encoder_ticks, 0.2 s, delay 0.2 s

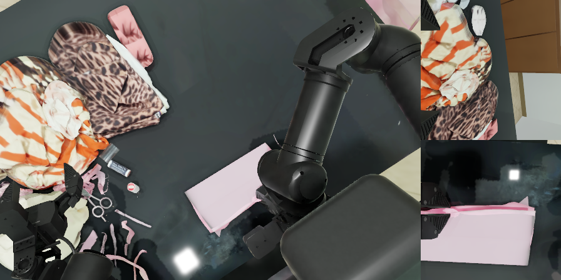R joints -81 -16 120 -134 -121 50 -74, 168 -34 41, 26 6 -96, 97 1 26, 9. L joints -1 10 23 -133 -26 68 -61, 487 347 179, 80 -21 -56, -25 -97 0, 108. Camera 185 114 1066, 17 -11 -98, -56 -83 0
1129,1861,3409,525,674,2620,1211,9,2038,2160,2307,530,1753,2818,1351,108

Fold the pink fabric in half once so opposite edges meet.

1129,1862,3409,527,674,2620,1211,36,2038,2160,2307,530,1753,2818,1351,108
